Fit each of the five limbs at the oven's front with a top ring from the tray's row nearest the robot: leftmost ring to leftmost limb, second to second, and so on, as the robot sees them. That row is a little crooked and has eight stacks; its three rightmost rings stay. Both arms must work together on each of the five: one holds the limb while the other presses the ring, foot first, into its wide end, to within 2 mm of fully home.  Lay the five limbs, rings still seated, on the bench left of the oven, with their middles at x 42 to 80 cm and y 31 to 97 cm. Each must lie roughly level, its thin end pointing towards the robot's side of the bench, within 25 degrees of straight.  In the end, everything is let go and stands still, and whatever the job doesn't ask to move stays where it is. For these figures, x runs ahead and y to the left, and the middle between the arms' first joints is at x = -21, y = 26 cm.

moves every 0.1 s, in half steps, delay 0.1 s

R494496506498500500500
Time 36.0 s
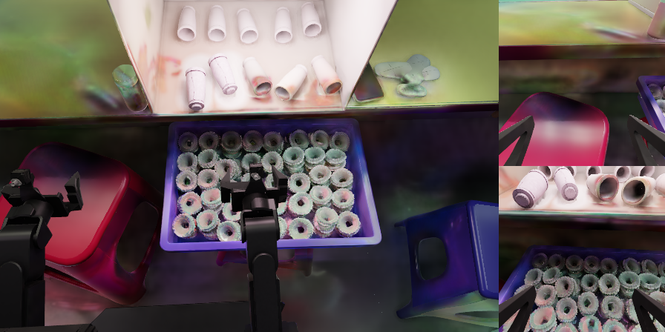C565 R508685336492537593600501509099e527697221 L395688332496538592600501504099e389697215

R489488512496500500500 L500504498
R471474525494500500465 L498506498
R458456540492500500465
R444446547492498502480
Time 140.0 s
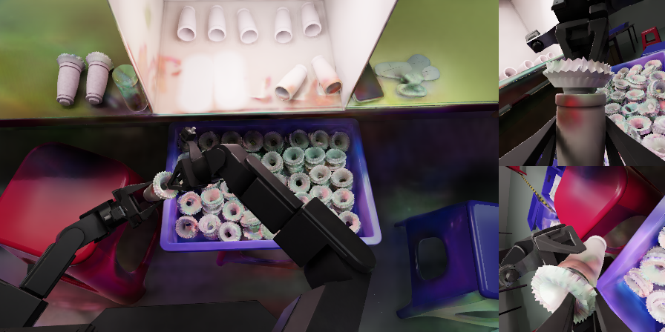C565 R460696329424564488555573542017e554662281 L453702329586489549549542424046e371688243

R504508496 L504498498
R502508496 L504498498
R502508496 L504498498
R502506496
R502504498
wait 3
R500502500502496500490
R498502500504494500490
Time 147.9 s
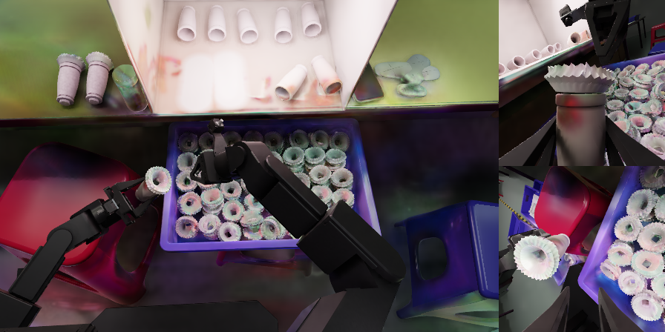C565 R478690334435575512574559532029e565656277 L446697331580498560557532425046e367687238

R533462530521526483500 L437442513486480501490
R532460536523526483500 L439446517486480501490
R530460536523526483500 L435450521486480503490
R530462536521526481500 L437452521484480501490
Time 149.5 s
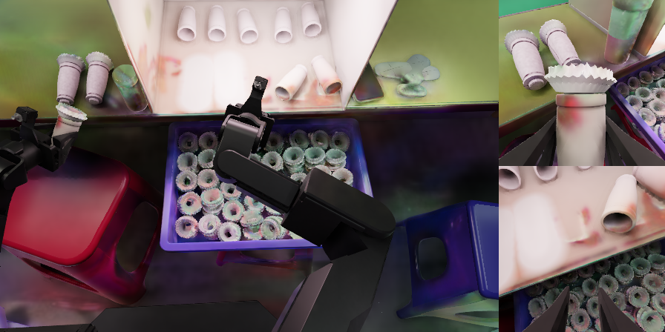C565 R510669366524563574593507464029e554643294 L399675357532551580592502462046e360679250

R520492547513530483500 L449476560482478499490
R524488551515526481500 L449482560482478499490
R523484555515522483500 L449486562482478501490
R518494541508516490500 L451494562480478503490
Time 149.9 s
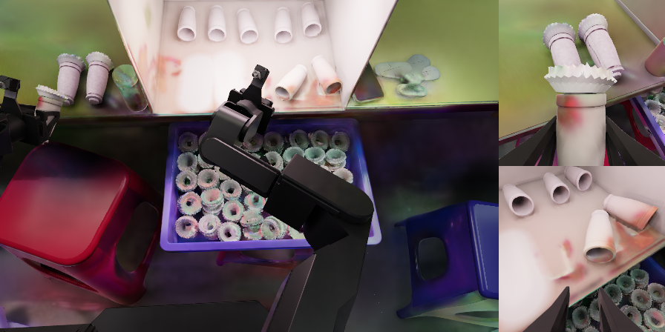C565 R516669375544552573585500448029e547643298 L388671368519562576597499477046e361673262

R511498531504508496500e474532497 L455496564478480503490
R503494516e484534491 L463506564478480501490
R496518498496502504500 L465512566478478503490
R488520495 L471522563478482501490
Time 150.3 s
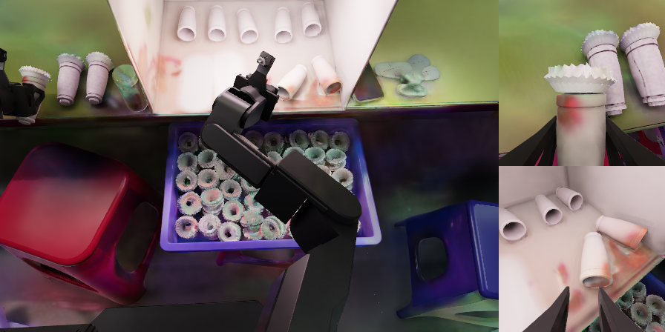C565 R520667379549550572583500444029e544646299 L378671380505573568600499493046e363665274

R486504499 L479524557480486501490
R486500501e486524493 L484520539484488501490
R486500501e484530491 L492520532490494502490
R488518495498500506500 L495520530494496502490
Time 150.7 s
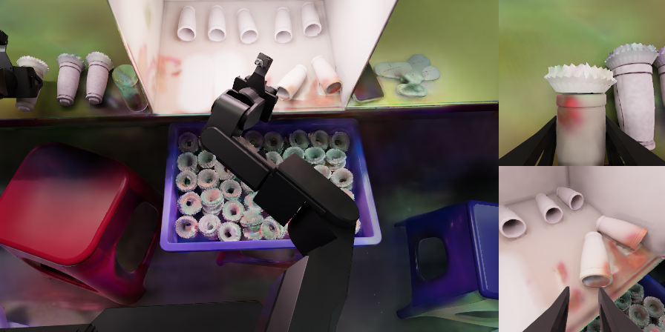C565 R518666379548549573583500445029e543648298 L374675388500579561600499501046e366657283

R498508498 L495518528494496502490
L499512524
L501508520
Re489530487 L501506514496500500490
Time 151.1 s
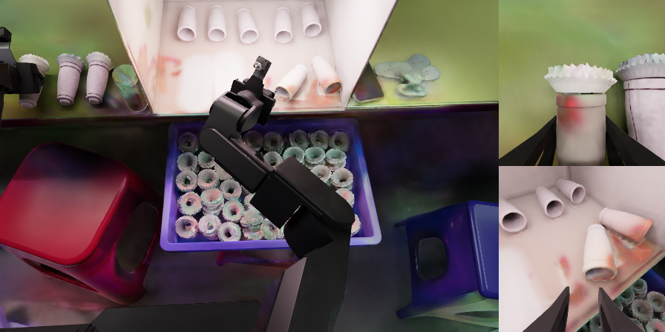C565 R518667379548549573584500445029e542650297 L372678392499581559600499503046e368654287

Re487534485 L503504512
R498516496496502506500 L505502516
R502502498 L505504516
R504492502 L503506516
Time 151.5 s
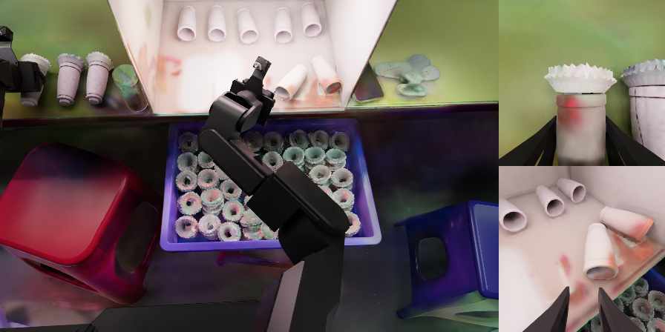C565 R517668379547550572583500445029e540654296 L372680394499582558600499504046e368652288

R504492502e491524488 L503502512
R504492502e491524488 L506496506
R498512496 L508494504
R496508496 L508492506
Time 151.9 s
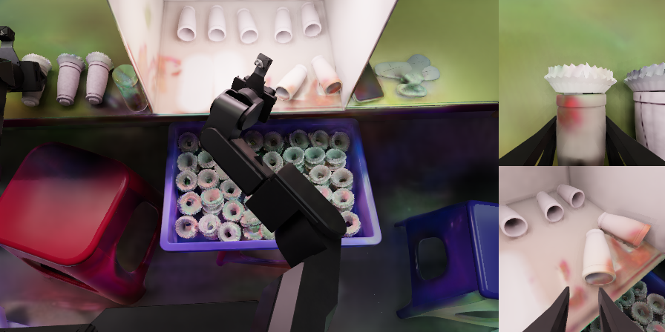C565 R518667379548549573583501445029e540655295 L371681395499582557600498504046e369651289

R498500500 L508492506
L508492504
L506494504
L502496502
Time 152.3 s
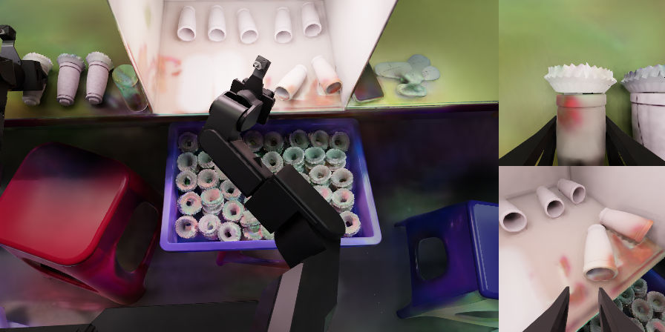C565 R517668379548550573584500445029e540656295 L372681395499582558600499504046e369650290

hold
hold
hold
hold
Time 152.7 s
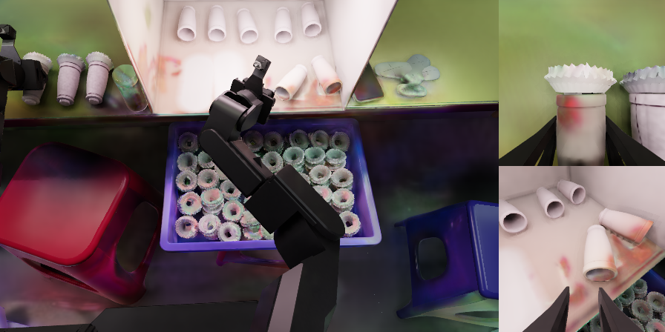C565 R518667379548549573583500445029e539656294 L372680395499582558600499504046e369650290

R504508504 L500500500500500500517
R508516508 L500500500500500500517
R517538519 L500492496500498500515
R525550529e479534483 L501484488
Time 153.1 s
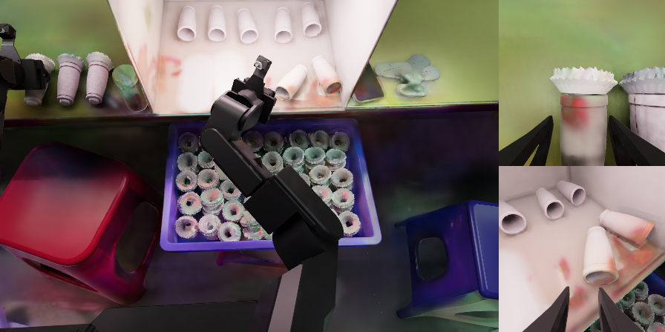C565 R519669382547548574584500446029e538658293 L372680395498582557600499504061e369650289

R531550532e477528487 L503466476504504500500
R531550532498504504500 L504450464508508500500
R525528523 L502456450514516501500
R517518511 L503460444518522499500
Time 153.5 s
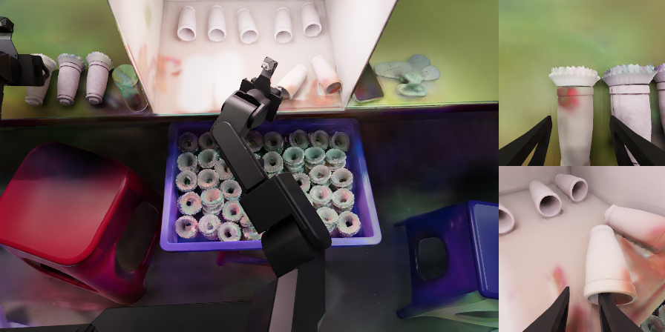C565 R524677388548548573584500445029e535663292 L377670391502579561600500496061e367654286

R504506506 L511468440520526501518
L525472441522530501518
R498498502500500502471 L533484438522532499510
R498498502500500502471 L533492436520530499500
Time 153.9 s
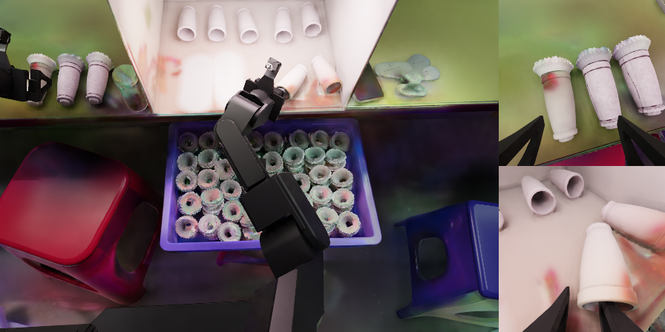C565 R525678388549548573583499445015e535663292 L384665380517571569596503473079e361661276

R498494502500500500486 L531500435520530501500
R496496500498500502490 L537498438522532501500
R495480488500500502490 L537504438518530501500
R493464478500500500490 L537506440518530501500
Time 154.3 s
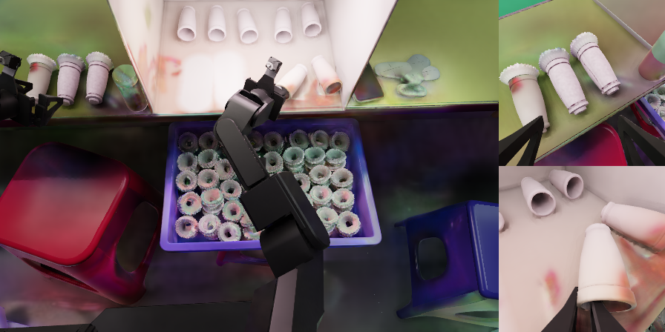C565 R524678387548550572583501444012e535662292 L394665369534561572587509452079e357667266

R486454463 L539508442520530499500
R490442455506498494490 L539512440518530501500
R482446449506492496490 L541518440516530501500
R475456445502484500490 L545516442518532501500
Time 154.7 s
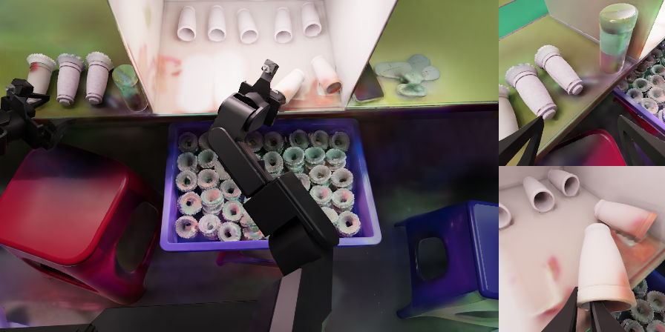C565 R521671378548552571583500444011e540660291 L404665360551549571574517435079e355670259

R471466443500474502490 L545520442516532503500
R473476441496466504490e554510461 L547526442516532505500
R469488438492462506490e554512457 L549528444516532503500
R467490436492464510490 L549528444514530503500
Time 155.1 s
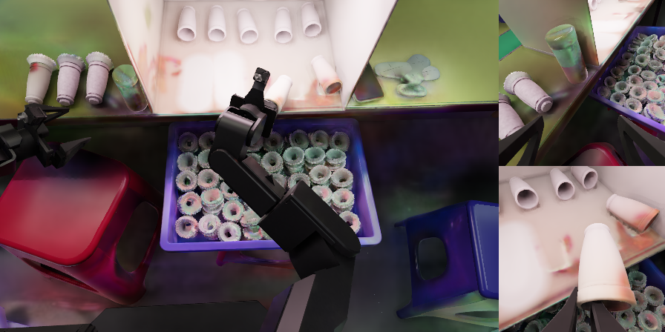C565 R513669367529558576593500464011e549660286 L416667350567539563556528422079e353671255

R469484440492462508490 L549530446514530503500
R469484442494462508490 L555526447516532503500
R469492442494464508490 L557528449516534503500
R465498442492464508490 L561526447516534501500
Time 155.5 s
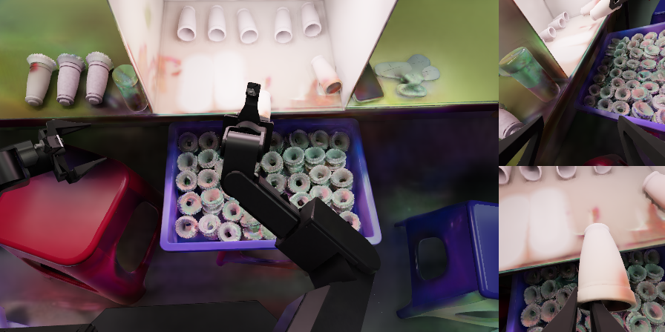C565 R505670356504567574599504491011e557661279 L426671342580533551536542417079e354673254

R465498444492464508490 L566526451514532499500
R465498446492464508490e539484476 L569526449514534499500
R466500448492464506490e537482480 L568526453516536499500
R468500450494464504490 L568522457516534501500
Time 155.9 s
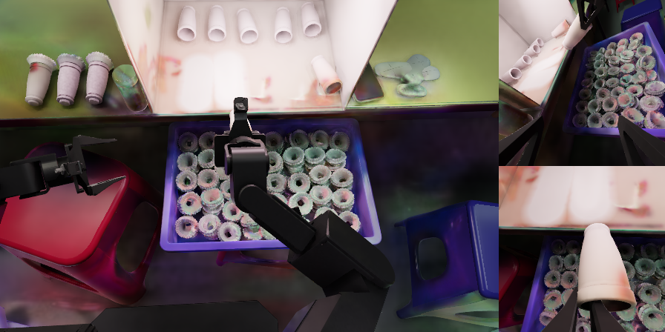C565 R496671345481573566598511517011e562661274 L439676334590527534516553417079e357673256

R460510450492464508490 L570518463516534501500
R460514450490464508490 L571512475520534499500
R466512456490466506490 L559508485514526499500
R466510460492466506490 L543514490508520500500
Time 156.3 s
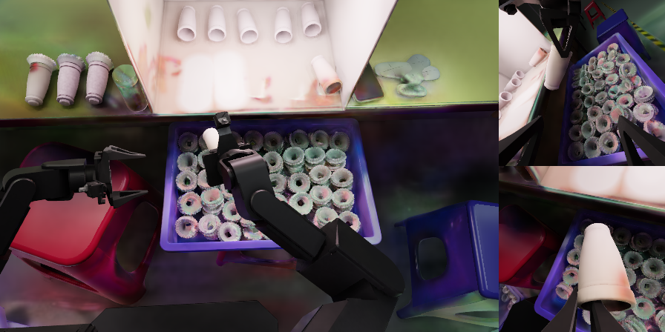C565 R485675335459577550588519543011e565661271 L453678328596524516497564423079e359672261

R462516460490466506490 L518516497502510502500
R468520464488470503490 L504510500
R485516481492484502490 L498504502
R487514485494486502490 L498504500
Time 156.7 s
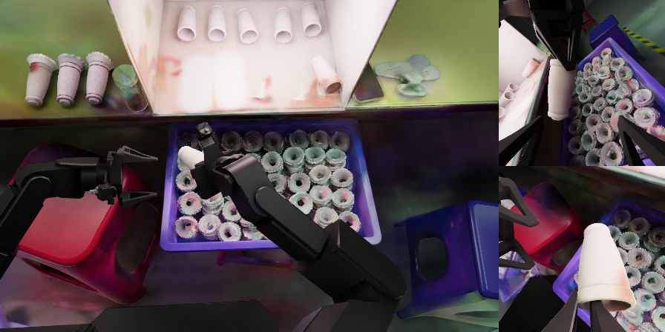C565 R478677329447577535577526559011e565661271 L455679327596524512493565425079e361671265

R481514479494482504490e504490506
R483514483494486502490e504490508
R487512487496488500490
R492502496498492500490
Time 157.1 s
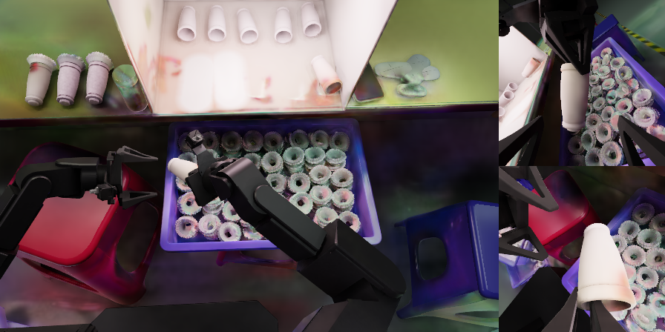C565 R473680324441577524568531566011e565661271 L455680327596524512493565424079e361671265

R494500498498492500490
R492498498498492500490
R492498500500492500490
R486498497500490502490
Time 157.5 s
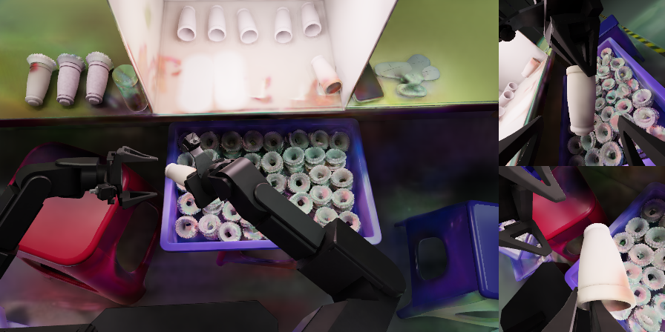C565 R472682322440577519565533569011e565661271 L455680327596524512493565424079e361671265

R486500497498492502490
R490496502
R496492504
R498490504
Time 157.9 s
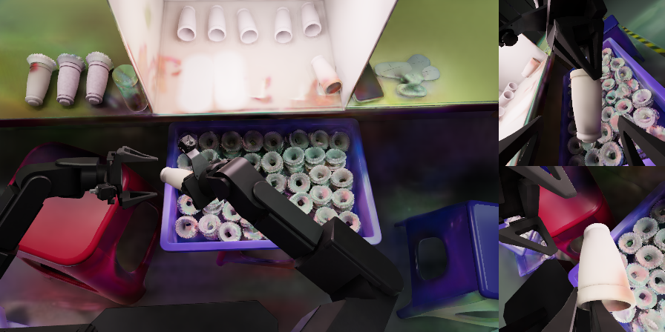C565 R471683322438577516562535570011e564661272 L455680327596524512493565424079e361671265

R498490504
R498490504
R498490504
R498494502
hold
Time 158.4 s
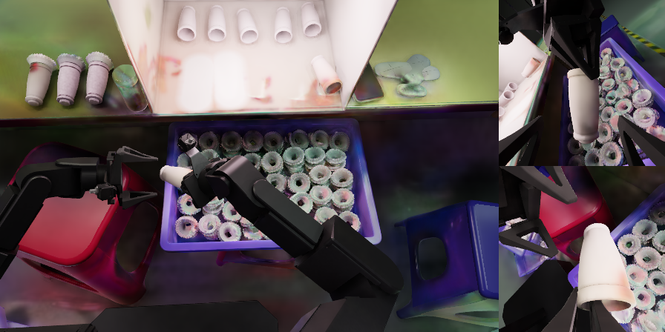C565 R470682322438577517562534571011e564661272 L455680327596524512493565424079e361671265

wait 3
L510504500
L518506501500496500500
L544514500498492502500
L564516495494492502500
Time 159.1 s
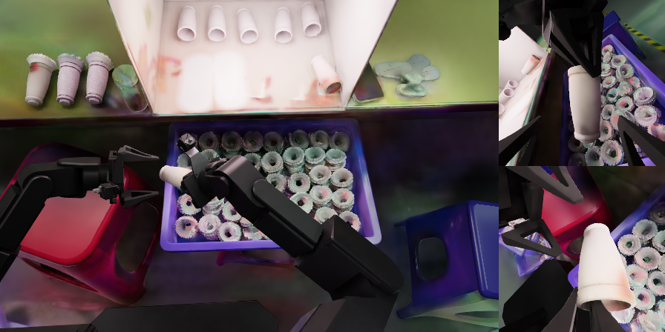C565 R470682322438577517562534571011e564661273 L458681329595527516494565424079e364673265

L574518492494496498500
L568518499496496498500
L542518502
L528518495
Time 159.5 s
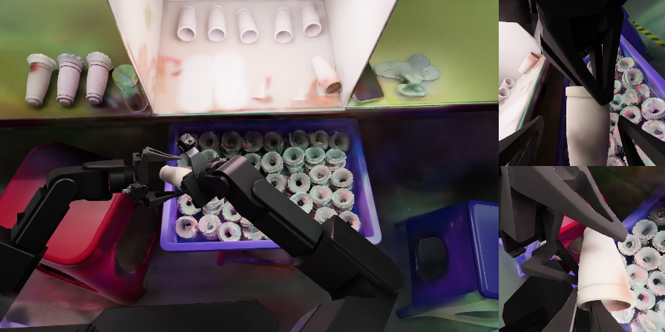C565 R470682322438577517562534571011e564660273 L470682329595526518498562422079e372677267

Re506490504 L512516497
Re506490504 L506514496
R504500502 L506510494500502502460
R506500502 L506508494500502502460
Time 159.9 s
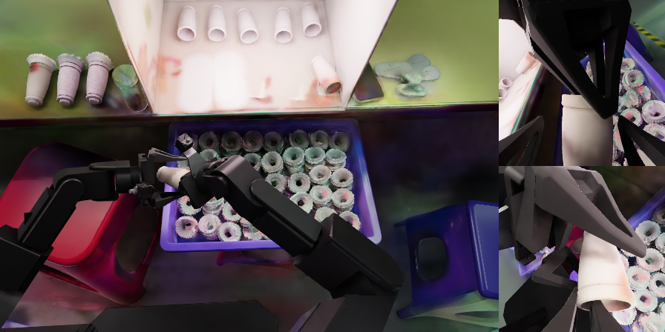C565 R469681322438577516561535571011e564660273 L471684330595527519498562422065e374677267

R506502502 L506508494500500502460
R504504500 L504502500502498500460
R504504500 L502500498502500500460
L500500498500500500460
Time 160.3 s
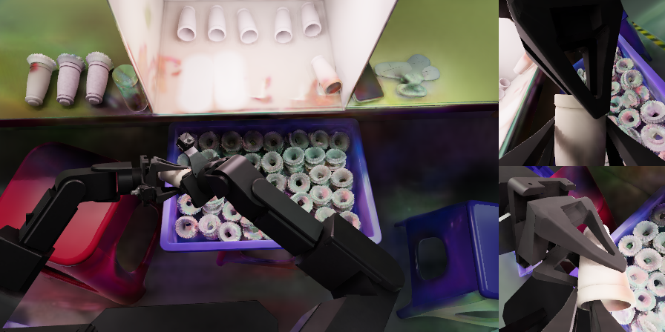C565 R470681322438577517561534571011e565659273 L471685329595527518498562421046e374678267

hold
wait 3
R500500498500500500520
R500500498500500500520
R500500500500500500516
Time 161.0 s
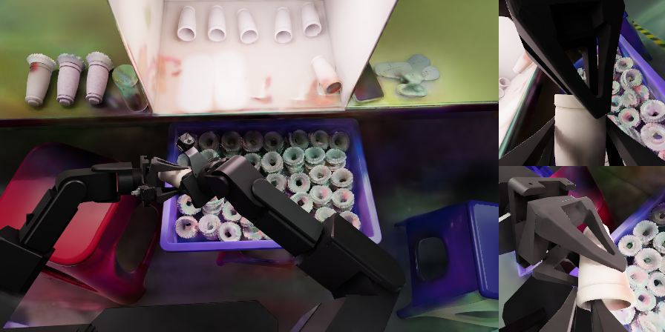C565 R470681322438577517562534571028e565659273 L471685329594527519498562421046e374678267

hold
hold
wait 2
R506492498
R512484497
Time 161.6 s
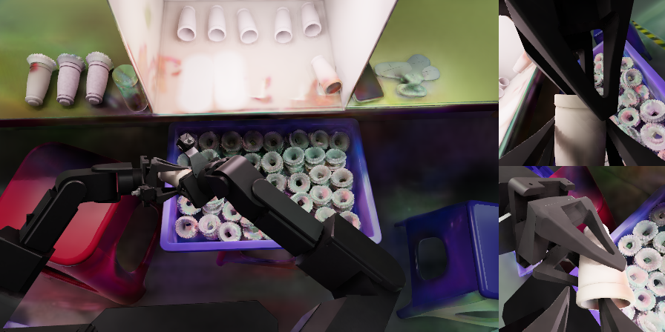C565 R470682322438577516562534571029e566658273 L471685329594527519498562421046e374678266

R528468493500496500500 L496506500500498496490
R542456492502494498500 L490510500498496494490
R560466503504490494500 L476526501495488486490
R564484503502482492500 L462534502495480476490
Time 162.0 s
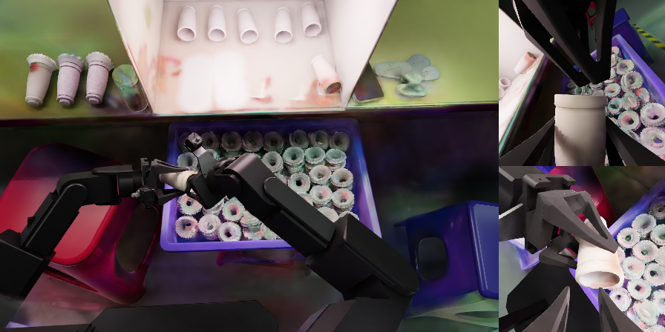C565 R478677319439578511557534575029e571654271 L472685328596519521504562421046e374680262

R566514511498482490500 L444554503491474474490
R567532521496484490500e530456495 L440562503487474473490
R561548521495484488500e522460503 L444556507487474473490
R561556521497484486500 L446550507489474473490
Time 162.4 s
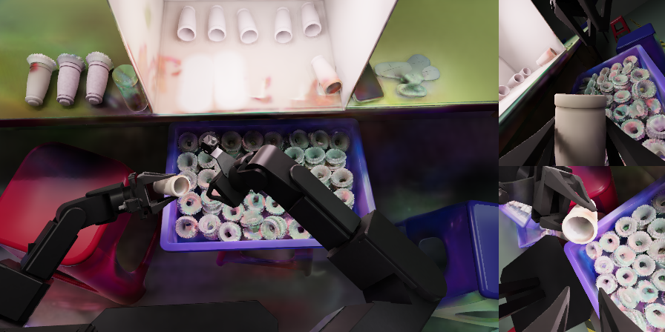C565 R490681320444583501546530584029e576647269 L463694328593500536530553421046e373686250

R551562518495482488500 L452544506489478473490
R549564518495484488500 L460542504491480478490
R545564520497484488500 L478526509495486486490
R541566518497482486500e487488527 L492512506494494494490
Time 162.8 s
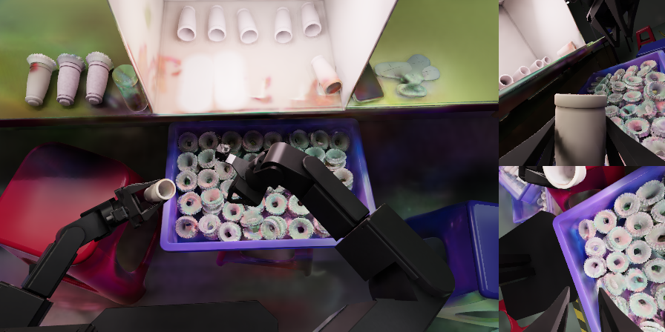C565 R499693321451587490534529589029e577644271 L455701328587489547547544423046e374689241

R533568518497482488500e480492533 L496498508
R529566517497480488500 L496496508
R523570513497480488500 L496496506
R521574513497480488500 L496496506
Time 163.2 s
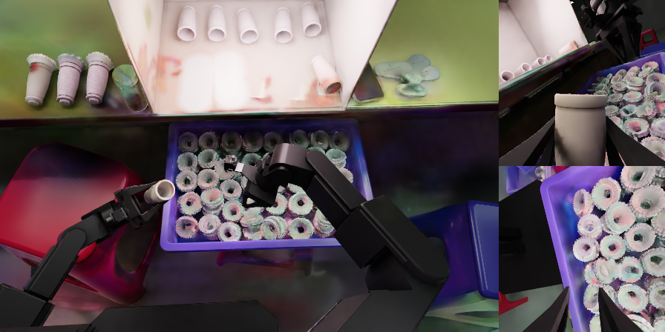C565 R507707322462591481521528594029e573644276 L455701328587488548548543423046e374690240

R515570511494482490500 L498496506
R515570511497482488500 L498496506
R506542508498490494500 L500498504
R500536506498492496500 L500498504
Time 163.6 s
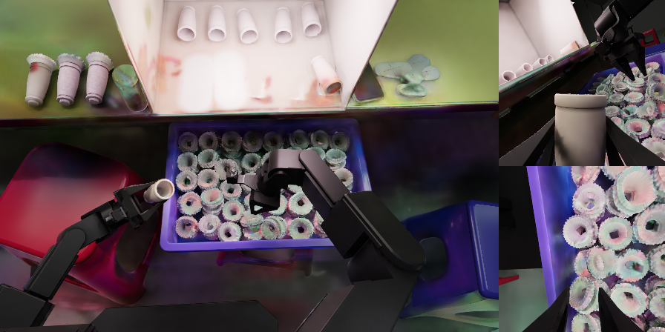C565 R511719322471592475511530595029e567648280 L455701329587488548549542424046e374690240

R502540502498486494500e471508523
R496544504496488494500e467512524
R494526506498492496500
R494520506
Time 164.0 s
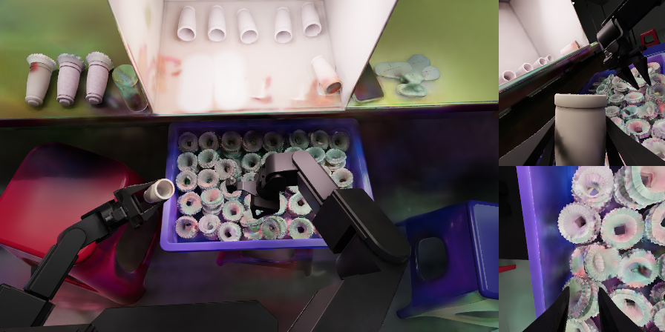C565 R511726322477593471504531595029e563649283 L455701329587488548549542424046e374690240

R496520502500496498500
R490522498
R486520497500496500500
R488520497
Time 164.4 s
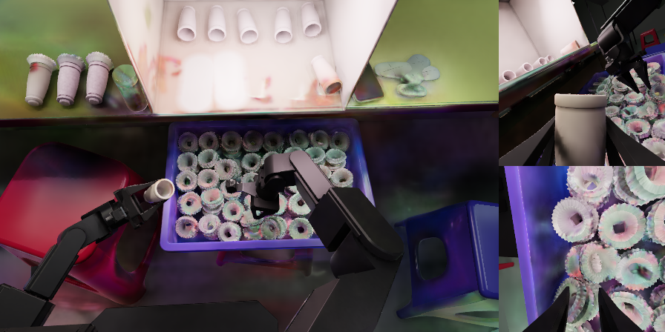C565 R512729322479594471502530595029e561651284 L455701329587488548549542424046e374690240

R490520496498498500500
R490516494
R488518493
R490520492
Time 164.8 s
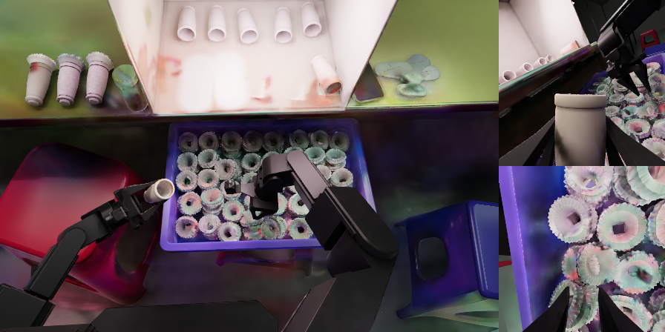C565 R512731323480594471501529596029e560651285 L455701329587488549549542424046e374690240

R488516489
R488512491
R488508493
R490508494
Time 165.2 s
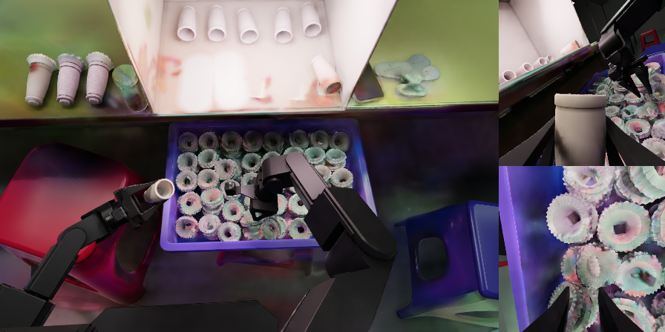C565 R512732322480594471501530595029e559652285 L455701329587488549549542424046e374690240

R490506494
R488506495
R490506496
R496504498
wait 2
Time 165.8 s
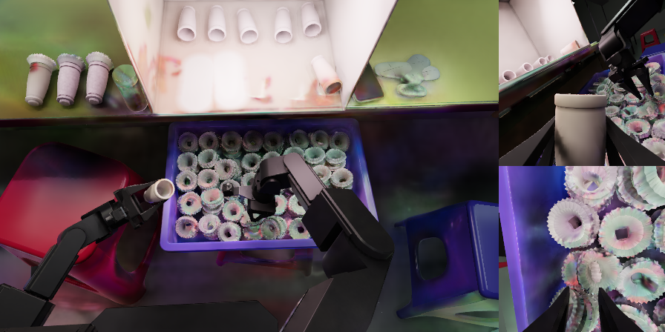C565 R511733322480593470501530595029e559653285 L455701329587488549549542424046e374690240

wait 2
R500506496
R498512494
R494520490
R490526490
R488518491
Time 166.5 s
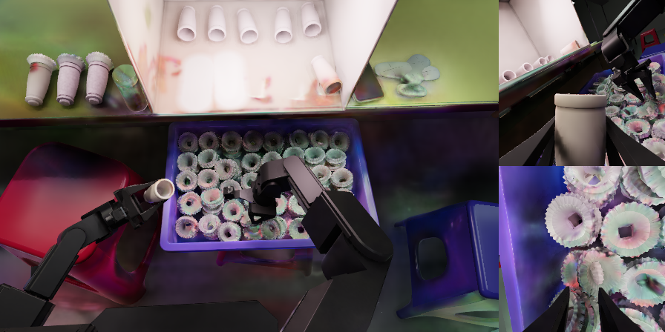C565 R511737320480594471501530595029e558655284 L455701329587488549549542424046e374690240

R488516493
R492516498
R492514496
R492512496
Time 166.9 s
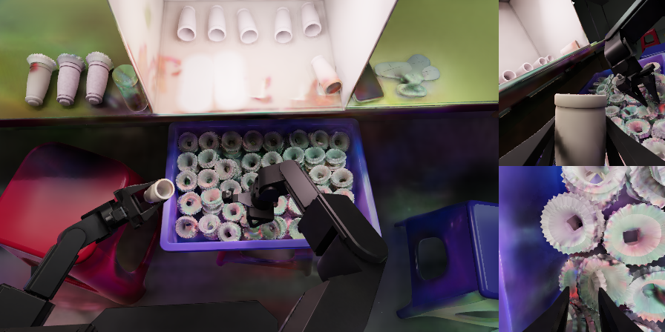C565 R510740319480593470501530595029e557656284 L455701329587488549549542424046e374690240

R492512498
R492512498
R492510496
R494510496
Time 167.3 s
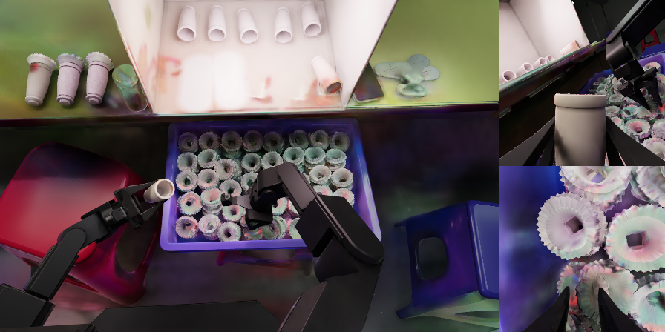C565 R509742318480593470500531595029e556658283 L455701329587488549549542424046e374690240

R494510498
R492506500e496496508
R492502500e496494508
hold
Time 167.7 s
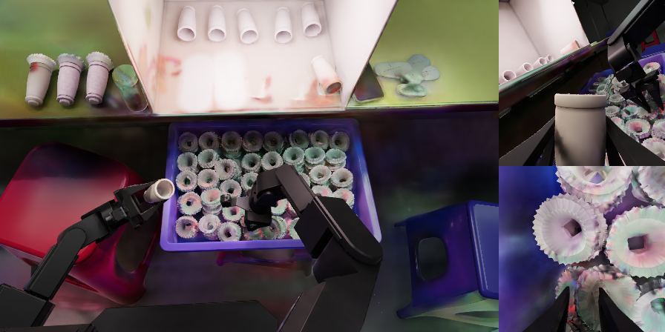C565 R509744317480593470501531595029e555658283 L455701329587488549549542424046e374690240

R496494506
R496494506
R498494506
R498494506
